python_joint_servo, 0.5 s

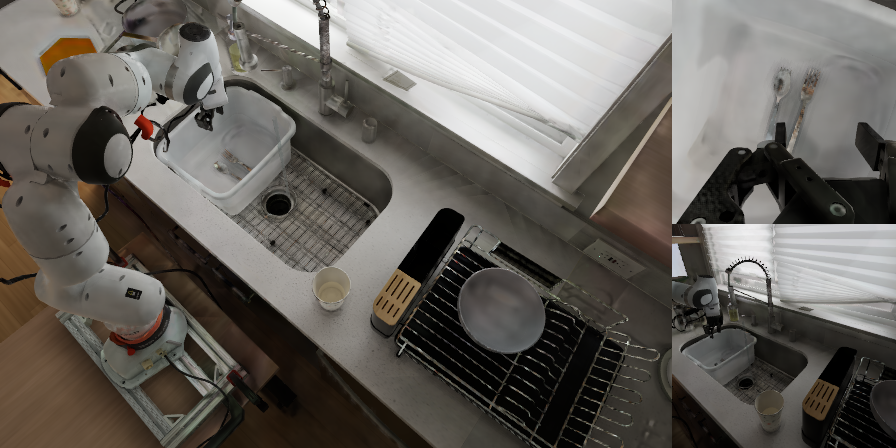R joints 29 12 0 -119 11 135 89, 507 312 35, -2 16 -99, 93 37 4, 58. Camera 119 -528 1042, 33 30 -89, 67 -74 0
arm.servo_j([0.508, 0.207, 0.000, -2.082, 0.196, 2.365, 1.558])
arm.gripper.move(0.058)

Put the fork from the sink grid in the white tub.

arm.servo_j([0.487, -0.140, -0.045, -2.309, 0.011, 2.200, 1.471])
arm.gripper.move(0.083)
